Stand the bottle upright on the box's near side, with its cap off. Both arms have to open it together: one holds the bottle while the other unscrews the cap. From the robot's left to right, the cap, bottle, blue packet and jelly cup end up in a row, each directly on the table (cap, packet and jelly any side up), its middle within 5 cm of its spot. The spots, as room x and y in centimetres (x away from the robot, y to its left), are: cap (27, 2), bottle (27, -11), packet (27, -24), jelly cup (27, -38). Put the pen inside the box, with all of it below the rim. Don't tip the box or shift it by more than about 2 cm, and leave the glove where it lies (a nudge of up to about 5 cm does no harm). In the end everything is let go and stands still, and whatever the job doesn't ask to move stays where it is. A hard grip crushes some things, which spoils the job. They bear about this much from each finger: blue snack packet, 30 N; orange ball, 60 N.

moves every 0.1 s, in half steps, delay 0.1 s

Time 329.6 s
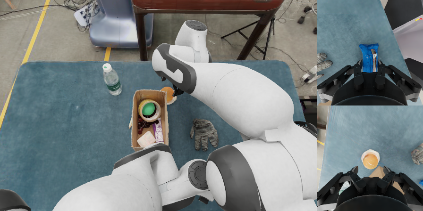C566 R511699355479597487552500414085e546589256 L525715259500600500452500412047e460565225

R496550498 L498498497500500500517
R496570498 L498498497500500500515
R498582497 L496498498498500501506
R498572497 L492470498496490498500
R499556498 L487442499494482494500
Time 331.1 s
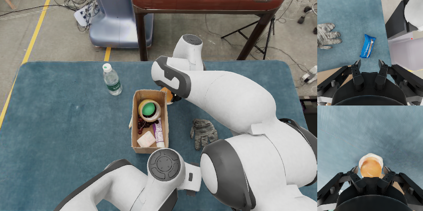C566 R510714355478597488552500414085e546595260 L512695259513599496481498402059e446554201

L426452494496480491500
L417450495496478486500
L432460495497484488500
L435456500497482488500
L436452501497480485500
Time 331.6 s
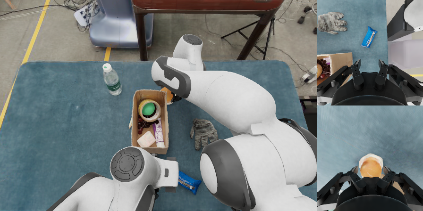C566 R510714355479597487552500414085e546596260 L498687259518598498496498400059e439552186

L431446507496478483500
L445456508497484485500
R501498497499500498460 L445454515497482485500
R501498497499500498460 L448452523498480482500
R501498497500500500460 L442446531497476481500
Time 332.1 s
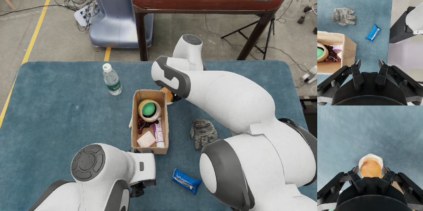C566 R510714355479597487552500415077e546596260 L486680262525597500510498401059e433553174

R502500499500500500460 L454456525499482484500
R501500497500500500460 L457454533499482484500
R501502497500500500460 L460452538501480483500
R501502497500500500460 L455448549500476481500
R501502497500500500460 L467456541499482484500
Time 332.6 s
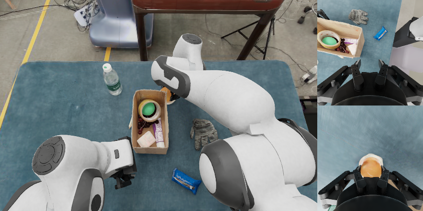C566 R510714355479597487552500415060e545596260 L475673269531595506526498403059e431554167

L473452549501482483500
L476450559500480481500
L473444571501478480500e516494521
L482454560499482484500e517494522
R501486504 L481456565499482484500
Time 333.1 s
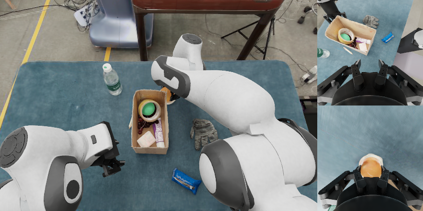C566 R510714355479597487552500415060e545596260 L467665278536592514540498408059e431555165

R501472512 L481458573501480483500
R500458519 L479456584501476480500
R500456519 L484468570498480482500
R499444524 L480476578501476483500
R499434527 L476482588502472482500
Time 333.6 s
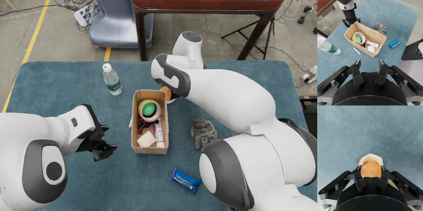C566 R510712356479597487553500415060e545596260 L461658289540589522551498414059e432554168

R500432529 L474484591502470482500
R500442522 L470506596507466481500
R503456515 L468526600508462480500
R503468508 L476534583507468486500
R502474503 L485560565507474488500
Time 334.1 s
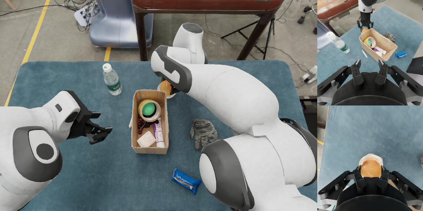C566 R510706359479597487554500416060e546596260 L454656301543583534568495427059e432552176

R502476503 L495576554508478490500
R501476504 L500592548509478489500
R501476504 L501576538506486494500
R502480503 L499582532506488498500
R501488502 L500582533508486497500
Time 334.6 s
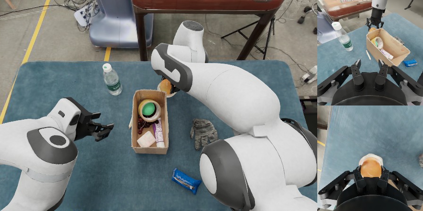C566 R510704360479597487552500415060e546595260 L453669306543579544578492438059e431551189

L502592532509484496500
L503580529507488500500
R499506498 L507586536504490502500
R499506498 L513588544506490501500
R499506498 L519596550506488501500
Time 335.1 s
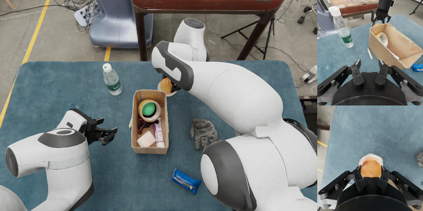C566 R511702360479597487552500415060e546594260 L453682306541576551583491445059e433552203

R499506498 L517582544504492502500
R499506498 L527578552
R499506498 L533568557
R499506498 L535562561506498501500
R497504499 L536558558
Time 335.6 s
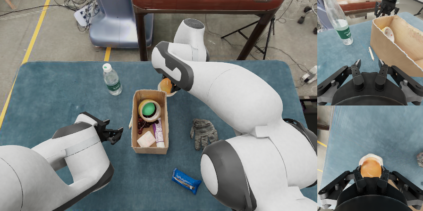C566 R511703360479597487552500415060e546595260 L456694310539575553586492450059e436556217

L530550550
L526542547
L523536545
L519530543
L519528540
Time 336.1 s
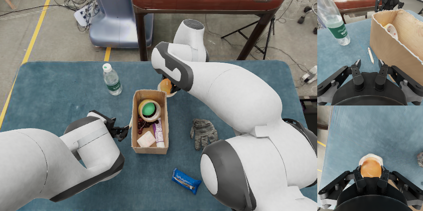C566 R510703360479597487552499415060e546595260 L460701314538576553586492450059e439560226

L518526538
L520526537
L520526537
L518522534
L513518530
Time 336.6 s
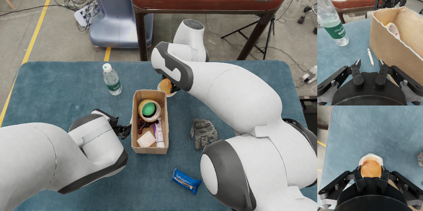C566 R510703360479597487552500415060e546595260 L462703317538576553586492450059e440562229

L509516528
L508514526
L508512526
L508512526
L507512522
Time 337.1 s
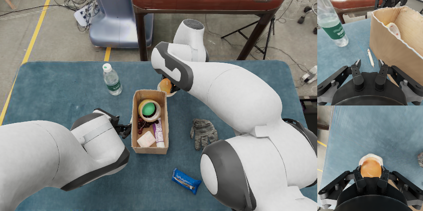C566 R510703360479597487552500415060e546595260 L463704318538575554586492450059e440563231

L504510514
L503506508
hold
hold
L499496498
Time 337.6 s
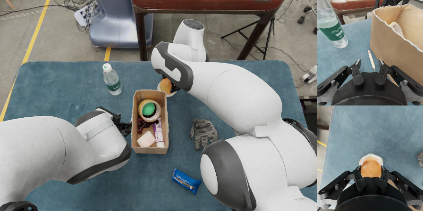C566 R510703360479597487552500415060e546595260 L464706321538574555586493450059e441565233

L499496496
L499496496
L501496497
L501496497
L501496497
L501496497
L501496497
L499496496
L499496496
L499496496
L499496496
L499498496
L499498496
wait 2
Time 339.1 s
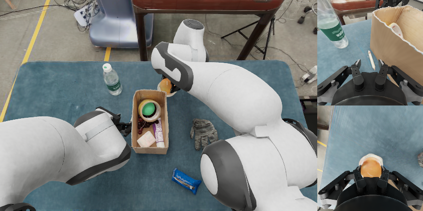C566 R510703360479597487552500415060e546595260 L464705320538574555586493450059e441564233

hold
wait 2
R531500496 L501522502
R561498491 L502542503
R565498490 L502548503
R579494479 L499552506
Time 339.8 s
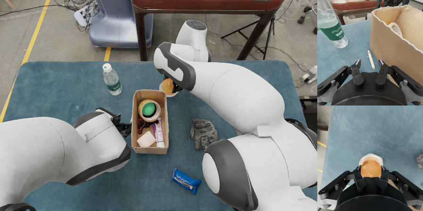C566 R516704360479597487551500414060e548594260 L464707320539574556586493450059e441565233

R583488469500496500490 L497550507
R586484460500494500490 L498546511
R567482463 L499538513
R565482453 L499530517
R562484442502494499490 L499522517
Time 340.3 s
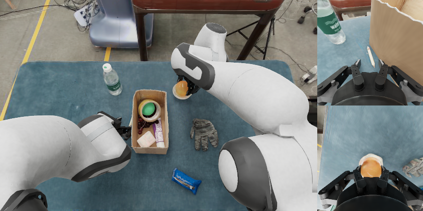C566 R529705357479597487552500415060e554590258 L464712318539574555586492450059e442567236

R569484430 L499518517
R557484438 L499518517
R556482429 L499518517
R554482421500496500490 L500518514
R554482411 L499514510
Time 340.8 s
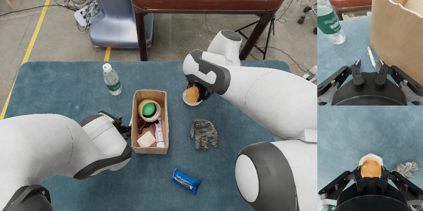C566 R541704348480597487554500416060e558583253 L464713320539574555586493450059e442568238

R543482424 L501508504
R537482418500498500490
R533480411
R534482403501496502490 L499496498
R527482417 L498496497
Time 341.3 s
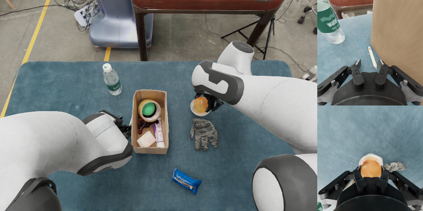C566 R548704335481597485556498417060e560575246 L464715321538574555586493450059e443570240

R525480414 L498496497
R523480411 L498496497
R522480402502500503490 L501496497
R517480417 L501496497
R515480414 L501496497500500500460
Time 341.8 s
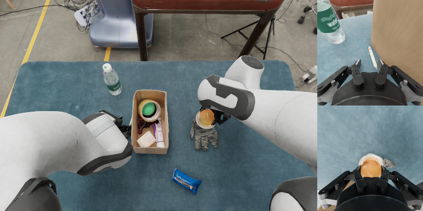C566 R553704320481597484558498419060e561568238 L464715321538574555586493450059e443570240

R513480410504500502490 L501496497500500500460
R512480401 L501496497500500500460
R510480417 L501496497500500500460
R509480415504500502490 L499496496500500500463
R510480414504498502490 L499496496500500500472
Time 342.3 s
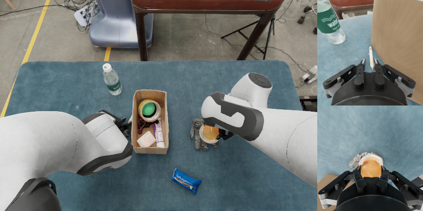C566 R555703303482597484559498419060e560561227 L464714321538574555586493450019e443569239

R511482404 L499498496500500500482
R509482422 L499498496500500500489
R509482420 L499498496500500500489
R510484417505500504490 L499498498500500500489
R512486409
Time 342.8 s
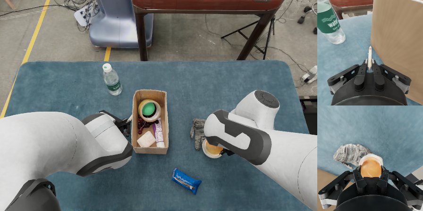C566 R557703288482597483561498420060e559557218 L464714320538574555586493450012e443569239

R510488424
R509492422 L493480500
R510496421504500502490 L484462498
R510502414 L476444499
R509500430 L477448498
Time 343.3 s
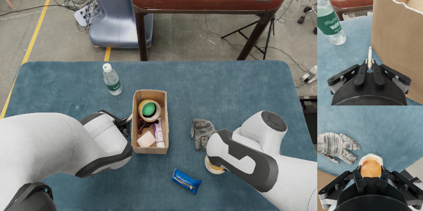C566 R558704274482597483562498421060e558554210 L463712321538574556586494450012e442568237

R509510441 L480432499
R509520451505500504490 L485420495
R510530453 L489408495
R507526464 L494422494
R506526480 L494418494
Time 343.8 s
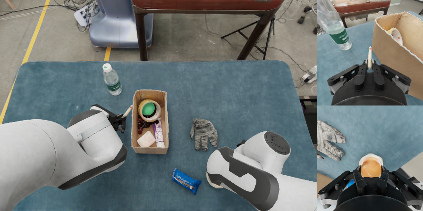C566 R559709261482597484563498422060e557553207 L461697321538574556586495449012e440561227

R504526495 L496416493
R503530505 L494410494
R501528509 L494424494
R501522509 L494420494
R499514510 L494418492494500499490
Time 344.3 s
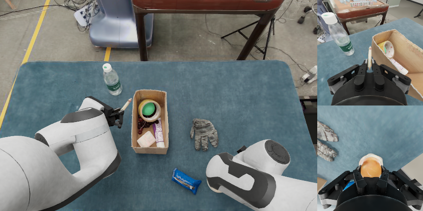C566 R560713259482597485563499422060e558554209 L461683321538573556586494449012e437556216

R497508514 L496410493
R498504516 L494426494
R498502516 L501424490494506502490
R498502516 L508422483490516507490
R498504511 L512426482487518506490
